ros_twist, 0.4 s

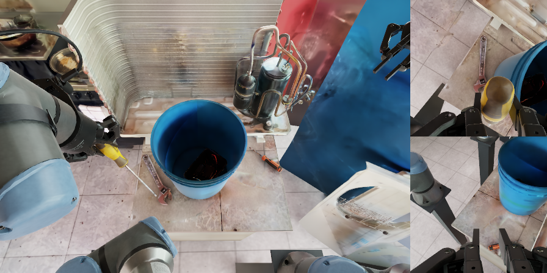R 430 -406 536, -40 54 -74, 83 56 -4, 24. L 283 246 429, 28 -4 -96, 56 -80 20, 31. Camera 46 20 875, 51 -2 -86, 0 -100 2

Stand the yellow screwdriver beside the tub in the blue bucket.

right_twist: {linear: {x: 0.000, y: 0.000, z: 0.000}, angular: {x: 0.00, y: 0.00, z: 0.00}}
right_gripper: {position: 0.024}
left_twist: {linear: {x: 0.109, y: -0.093, z: 0.185}, angular: {x: 0.45, y: -0.41, z: -0.40}}
left_gripper: {position: 0.000}
